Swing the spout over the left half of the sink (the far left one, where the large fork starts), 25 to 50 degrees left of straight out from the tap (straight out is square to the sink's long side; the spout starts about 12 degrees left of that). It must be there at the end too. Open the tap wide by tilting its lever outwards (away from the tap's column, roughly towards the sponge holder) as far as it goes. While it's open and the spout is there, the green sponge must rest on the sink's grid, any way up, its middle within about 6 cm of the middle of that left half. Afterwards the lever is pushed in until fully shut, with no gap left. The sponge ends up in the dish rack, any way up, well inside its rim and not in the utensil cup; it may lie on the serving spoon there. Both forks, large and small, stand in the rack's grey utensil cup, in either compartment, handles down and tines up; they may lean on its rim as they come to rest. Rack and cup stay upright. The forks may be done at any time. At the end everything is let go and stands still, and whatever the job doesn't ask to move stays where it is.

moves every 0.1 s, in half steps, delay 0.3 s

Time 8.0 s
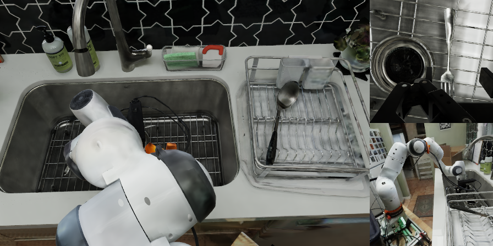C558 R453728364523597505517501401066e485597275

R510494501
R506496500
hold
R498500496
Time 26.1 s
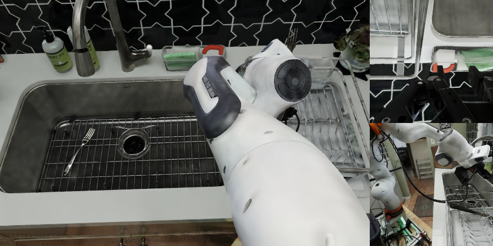C558 R531652384489575566401492491038e523565237

R443538484487512507500
R435542483485514507500
R451536486487512507500
R451542488487514507500
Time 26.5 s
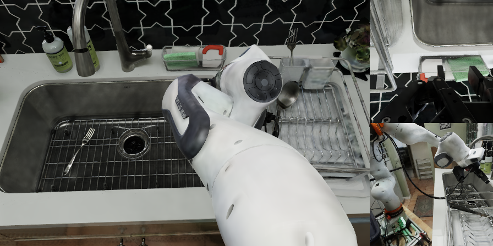C558 R517656381489578561401490494038e521565236

R451546490488514505500
R442554492486514505500
R456548497488514505500
R456552499486514505500
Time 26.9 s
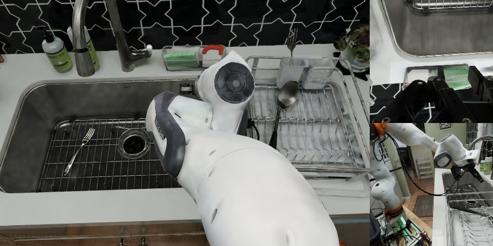C558 R508660378489580558401489496038e520565237

R452554500486514505500
R442558500484516505500
R454550503486514505500
R450552504484514505500
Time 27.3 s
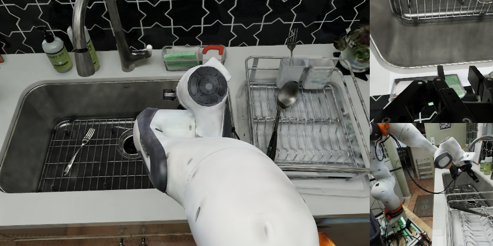C558 R496666376489583555401488499038e518565239

R445552506484514505500
R437556507482516505500
R451548508482514503500
R449550510482514503500
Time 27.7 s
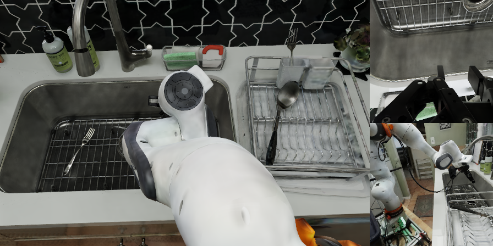C558 R487670374489585552401486502038e516566241

R447552510482516503500
R437556507480516502500
R451550510482514501500
R449550510482514501500
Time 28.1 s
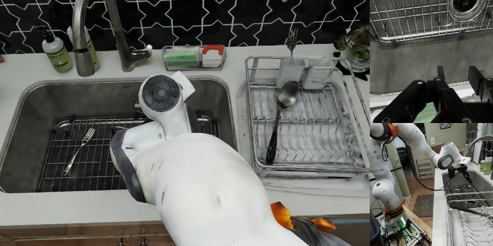C558 R475676372488587547401484505038e513568245

R447552510482516501500
R437558509480516500500
R451550510482514499500
R449552512482514499500
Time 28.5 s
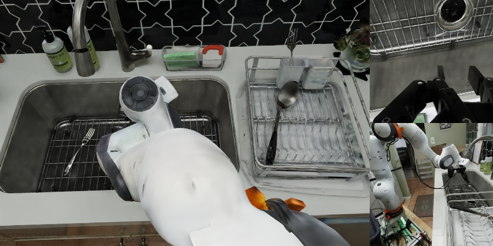C558 R466681371488589543402483507038e510569249

R445554512482516499500
R437558509480516499500
R449552510484516499500
R447554512482516499500
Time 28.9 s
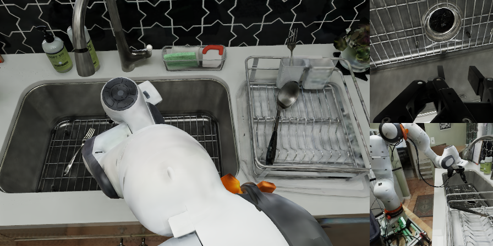C558 R455686369487592538402482510038e506572253

R445556512482516499500
R435560509480516499500
R449552510484514499500
R443556510482516499500
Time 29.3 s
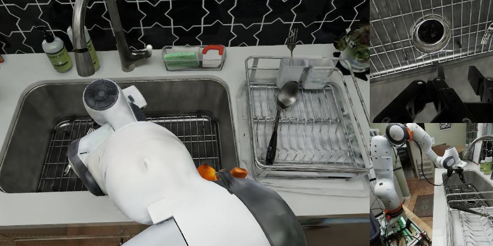C558 R445691367487593533403482514038e502575257

R441558510482516499500
R431560507480518499500
R443554508482516499500
R439558509480516499500
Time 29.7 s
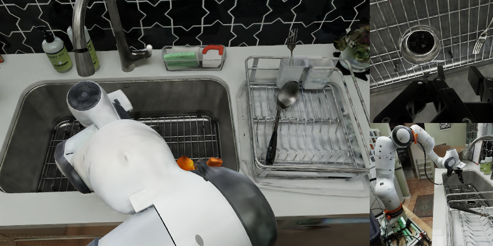C558 R435697366488595529403482516038e497579262

R437560513480516500500
R429564515478518500500
R443558514482516501500
R440562520482516501507
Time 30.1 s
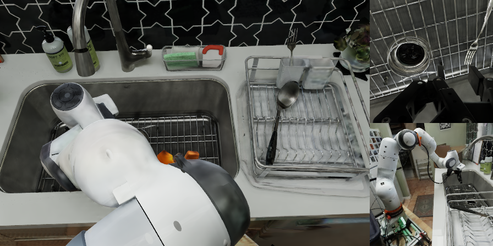C558 R424702365488596524403483519038e492584266

R438568523480516500507
R430572527478518500505
R444564526480516499500
R445568536480516499510
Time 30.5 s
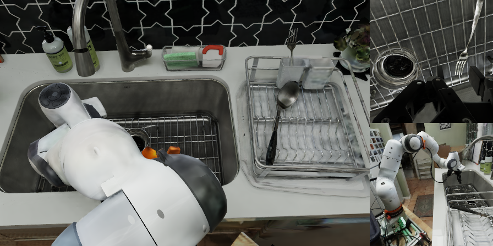C558 R414708365487597520404482522046e486591270

R451568540482516499510
R455568545482516499511
R459564543482514499500
R465558536484514499500
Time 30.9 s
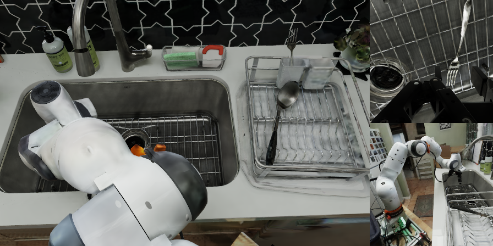C558 R404715369487598514405483527054e481601276

R472552530486512499507
R476546524486512499506
R483542519486512499505
R485538517488512499500
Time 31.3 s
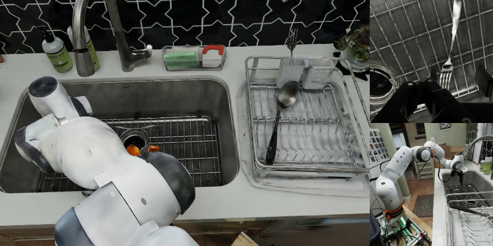C558 R400719373487598511406484529057e478610280

R487536513488510499500
R489536511488510499500
R489536509488510499500
R493534508488510499500
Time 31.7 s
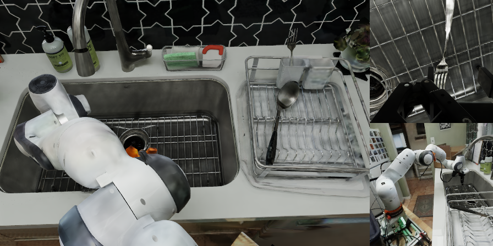C558 R397722376486599510406484530062e476616282

R498532504488510497500
R500528500488510497500
R502526498490510497500
R502524496490510497500
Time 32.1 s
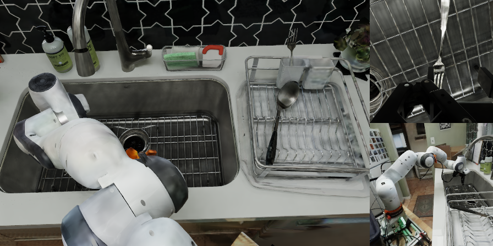C558 R395723378486599508406484531062e476620283

R504524494490508497500
R502518498492506497500
R502510502496504500500
R502502506
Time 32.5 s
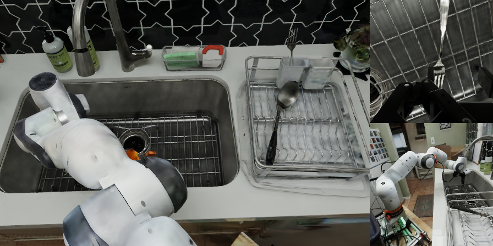C558 R396725377487599506407485533062e475622284

R502496504
R504494502
R502496500
R502498498
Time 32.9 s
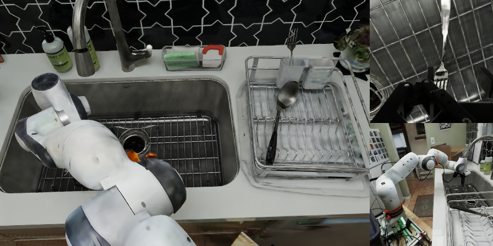C558 R395727377487599504407486535062e475625285

R502498496
R502498496
R502498496
R504498498
R504498498
R503528492500502500478
R503550488500504500478
R501558486500504500480
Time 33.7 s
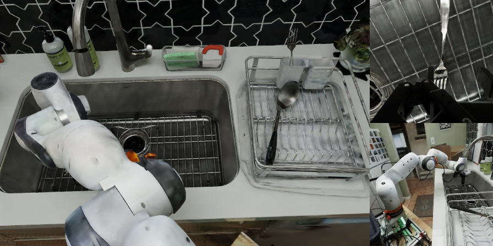C558 R395727378487599505407486535062e474625285

R497564492502504500477
R494560498504502502485
R494552504506502502487
R492544505506502504495
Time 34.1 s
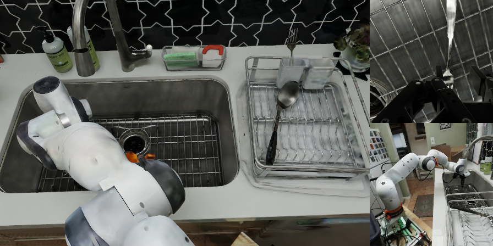C558 R397733375489599502408488536040e474627285

R491536507506502504500
R491524507506502504500
R491522509506502504500
R491522509506502502500
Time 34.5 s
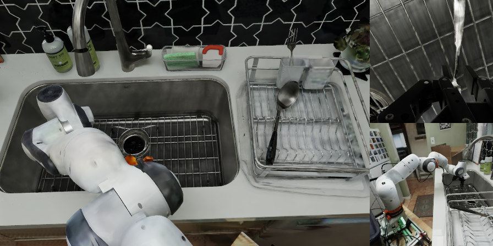C558 R397739374489599503408489537027e473630285

R491524509
R491528509
R489526511506500504500
R489520513506500504500
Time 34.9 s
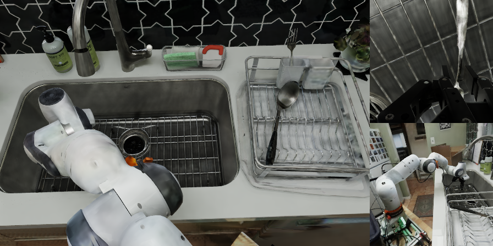C558 R397741374489599503408489537027e473631285

R489514513506500504500
R489510515506500504500
R489510515506500504500
R489510515506500504473
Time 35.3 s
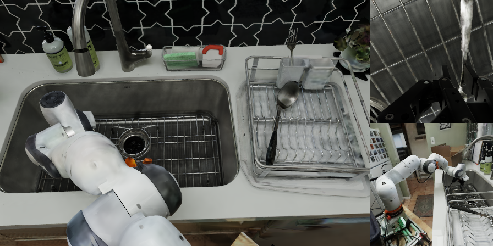C558 R397743373489599503408489537027e473632285

R491510511504500504473
R493508508502500502475
R496504504500500502485
R498502502500500500494
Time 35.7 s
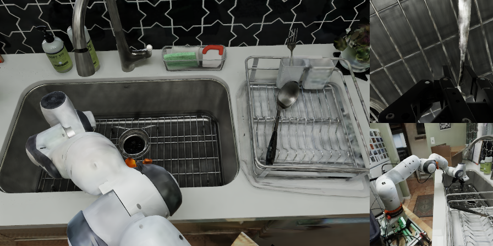C558 R396744375488599505408487537011e473633285

R498502500500500500495
R500502498500500500495
R500502496498500500495
hold
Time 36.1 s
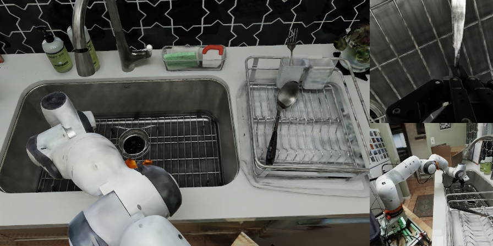C558 R396744375487599505408486537005e473634285

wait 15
R506470494
R509438493
R515400485
R523364482
R549344466504498498495
R551372466
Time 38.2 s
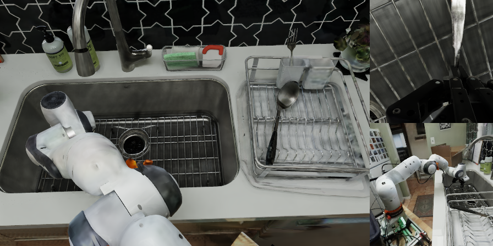C558 R395741375487599505408486537005e473629284

R572376451504496496495
R595384441508496495495
R615380434512494495495
R600402447512494495495
